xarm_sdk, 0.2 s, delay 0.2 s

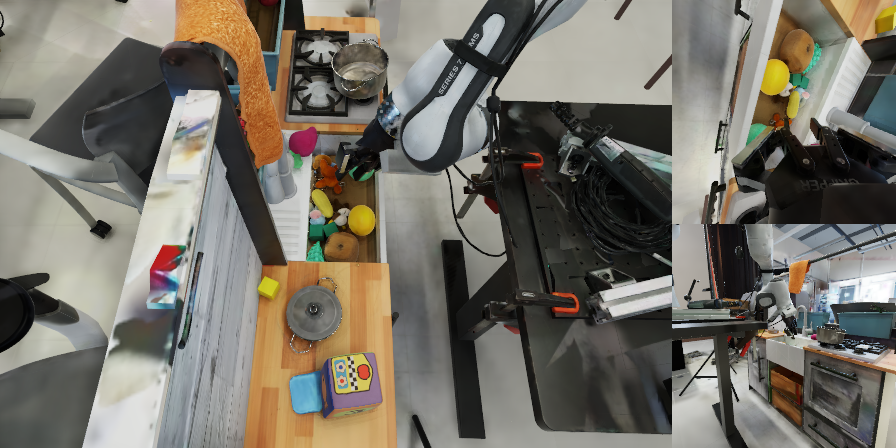R 615 -143 27, 47 11 -88, 81 35 48, 43. Camera 619 362 786, 2 -46 -89, -100 -6 1
arm.set_servo_cartesian([615.4, -143.0, 27.4, 151.5, 4.4, 111.3])
arm.set_gripper_position(411)

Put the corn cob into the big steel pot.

arm.set_servo_cartesian([619.8, -153.1, 16.2, 149.9, 4.4, 111.2])
arm.set_gripper_position(403)
